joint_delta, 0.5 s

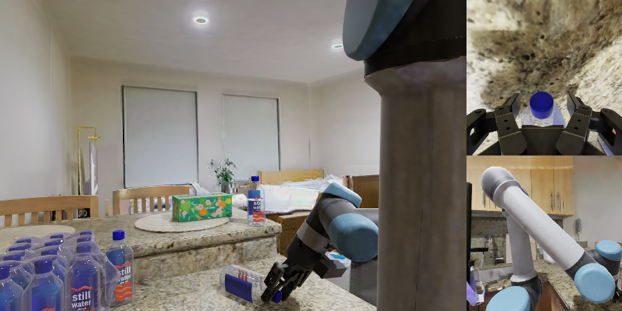R joints -229 -97 143 -146 -58 -222, 429 -96 34, 49 23 -84, 0 96 27, 60. Camera 35 426 357, 71 -70 2, -70 -71 -2

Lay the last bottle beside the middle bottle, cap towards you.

R569463318775458676501
